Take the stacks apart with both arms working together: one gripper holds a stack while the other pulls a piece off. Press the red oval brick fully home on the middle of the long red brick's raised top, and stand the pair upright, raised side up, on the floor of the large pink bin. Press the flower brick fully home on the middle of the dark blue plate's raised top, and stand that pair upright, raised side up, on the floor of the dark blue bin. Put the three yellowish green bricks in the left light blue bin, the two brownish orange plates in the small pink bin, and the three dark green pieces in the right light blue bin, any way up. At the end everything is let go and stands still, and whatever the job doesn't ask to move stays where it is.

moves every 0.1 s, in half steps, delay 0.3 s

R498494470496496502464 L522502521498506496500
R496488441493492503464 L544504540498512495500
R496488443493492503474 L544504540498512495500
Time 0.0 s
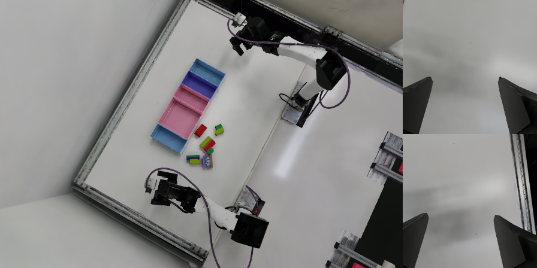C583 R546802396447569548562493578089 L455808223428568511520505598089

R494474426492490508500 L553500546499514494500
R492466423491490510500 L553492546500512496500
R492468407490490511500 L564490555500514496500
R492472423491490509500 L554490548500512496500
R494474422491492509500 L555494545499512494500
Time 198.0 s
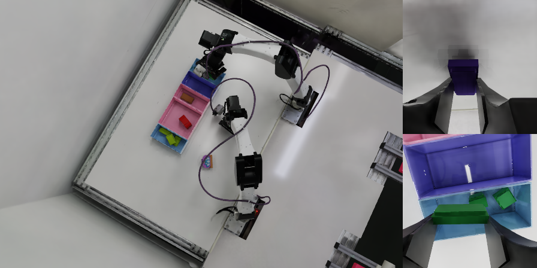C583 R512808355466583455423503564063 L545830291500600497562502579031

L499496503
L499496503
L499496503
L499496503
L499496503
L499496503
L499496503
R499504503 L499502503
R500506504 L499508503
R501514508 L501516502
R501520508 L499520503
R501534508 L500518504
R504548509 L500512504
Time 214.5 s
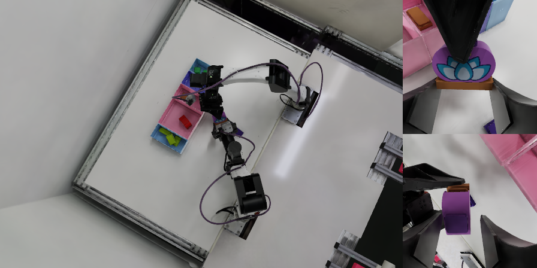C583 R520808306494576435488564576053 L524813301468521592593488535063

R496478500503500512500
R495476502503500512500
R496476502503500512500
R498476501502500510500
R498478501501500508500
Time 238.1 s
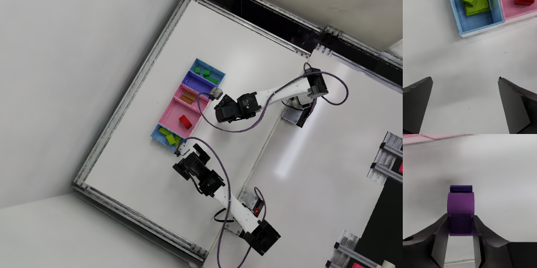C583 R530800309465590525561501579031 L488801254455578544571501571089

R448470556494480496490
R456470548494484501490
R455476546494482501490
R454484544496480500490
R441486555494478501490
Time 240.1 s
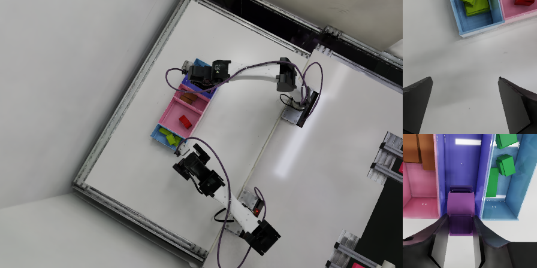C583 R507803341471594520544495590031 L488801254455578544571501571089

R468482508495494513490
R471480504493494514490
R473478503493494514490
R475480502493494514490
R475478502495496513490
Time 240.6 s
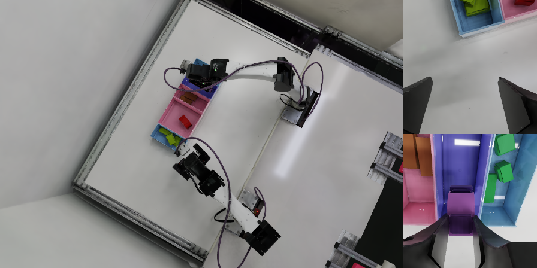C583 R505804342471594520542494590031 L488801254455578544571501571089

R477480503494496511490
R483482501498498510490
R490490498498498505490
hold
hold
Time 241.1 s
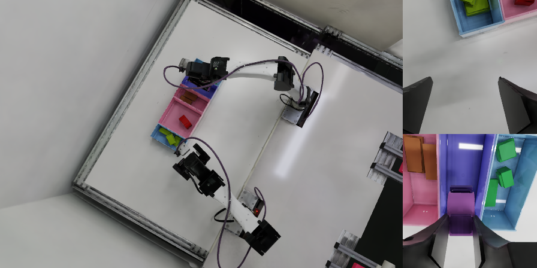C583 R502801343465592517541499591031 L488801254455578544571501571089

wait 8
R503506503
R504512505
R503520507500500496490
R503530507
R503544507
R503562507
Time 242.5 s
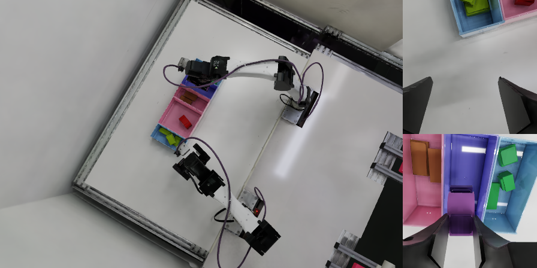C583 R502802343465592516541500591031 L488801254455578544571501571089

R503578507
R497576508
R491574510
R489574509
R491568509
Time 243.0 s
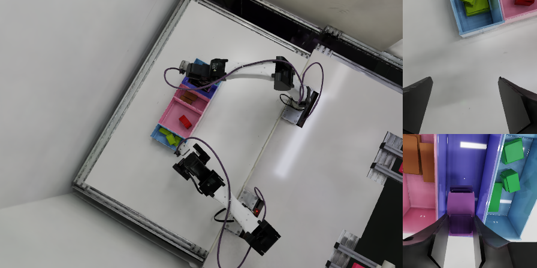C583 R504811343468593516540499591031 L488801254455578544571501571089

R491560509
R492546508
R495532509
R499526507
R503524507
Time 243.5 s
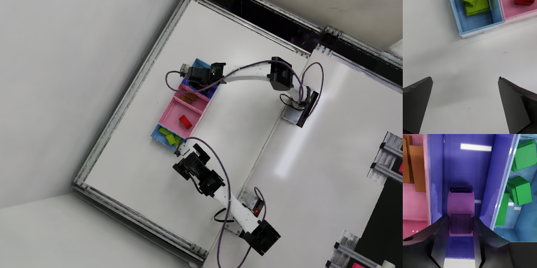C583 R503819343466593516540499591031 L488801254455578544571501571089

R505524506498498496514
R507526506499498494508
R507522506498500496506
R505518502
R504510498
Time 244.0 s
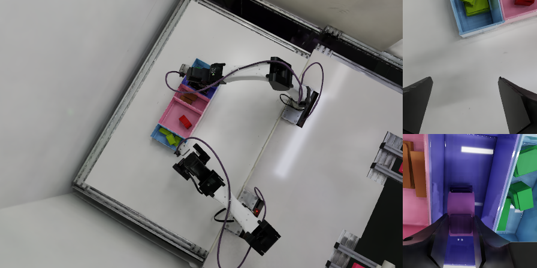C583 R502820344465592516540499592041 L488801254455578544571501571089

hold
hold
hold
hold
R500472500
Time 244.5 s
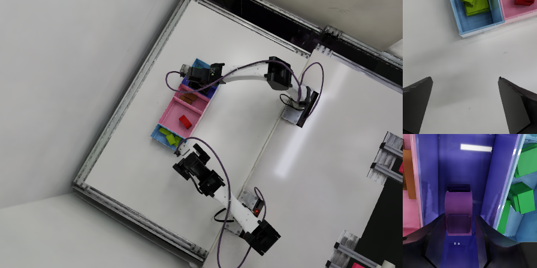C583 R502822344466593516540499592039 L488801254455578544571501571089

R500446500
R508412503
R511382506
R540394517502500504500
R571408527502502505500
R580424528503502507500
R582434531504502509500
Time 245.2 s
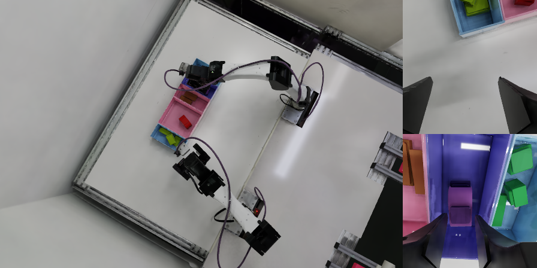C583 R502815345467593515540500592039 L488801254455578544571501571089

R571444532504500514500
R568456529504498514500
R569458533505500515500
R566452534506500519500
R560454532506498519500
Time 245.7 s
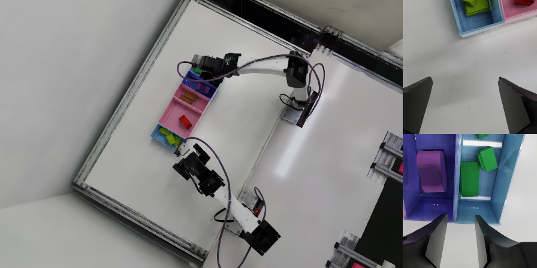C583 R520809350468593516542499591039 L488801254455578544571501571089

R560454532506498519540
R552458529505498517540
R550464524506498515540
R542466521506498513513
R524470514505496511508
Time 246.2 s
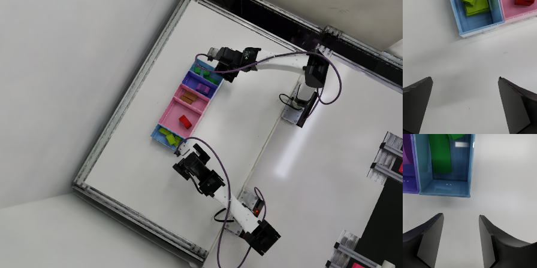C583 R535806357464591518544500590077 L488801254455578544571501571089

R518472512505496511500
R515474509505496511500
R518476507504498509500
R519474509504498509500
R515472509505498511500
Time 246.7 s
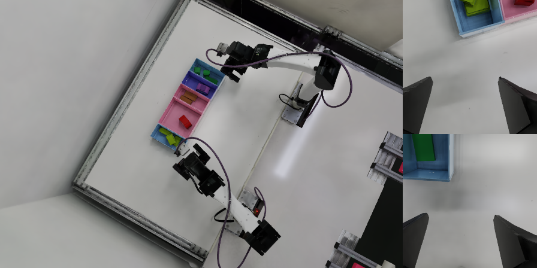C583 R541804360461590519544500590088 L488801254455578544571501571089

R515476509502498510500
R514476507502498510500
R511476506504498509500
R505478502504498509500
R502478499503498507500
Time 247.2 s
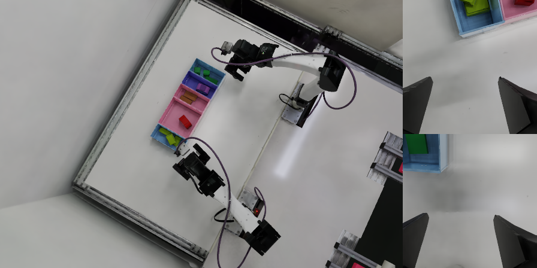C583 R545803362460590520544500590088 L488801254455578544571501571089

R498478501503500507500
R496478502503500507500
R498478501503500507500
R498478501503500507500
R498480501503500507500
R498486501
R498494501
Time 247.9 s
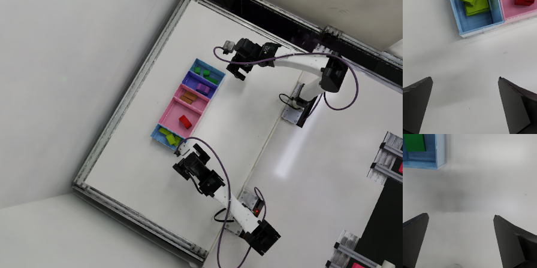C583 R546803362459589520544500590088 L488801254455578544571501571089

hold
hold
hold
hold
hold
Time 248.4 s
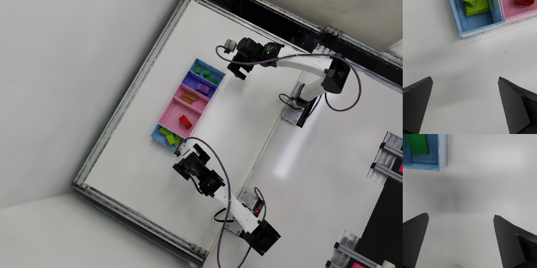C583 R546800362457588521544500590088 L488801254455578544571501571089

hold
hold
hold
hold
hold
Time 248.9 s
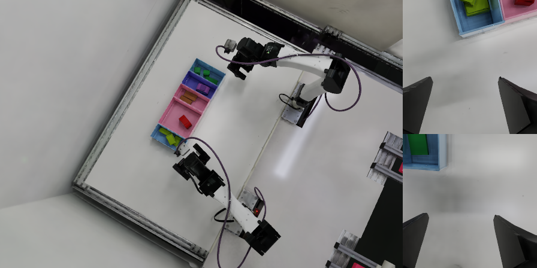C583 R546800362456587521544500590088 L488801254455578544571501571089

hold
hold
hold
hold
hold
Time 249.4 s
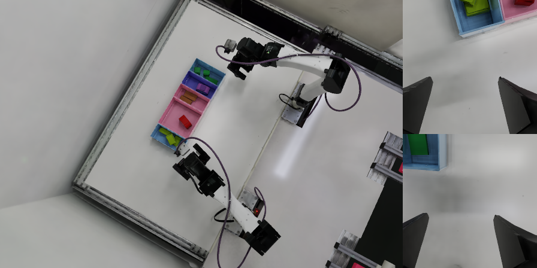C583 R546800362456587521544500590088 L488801254455578544571501571089

done
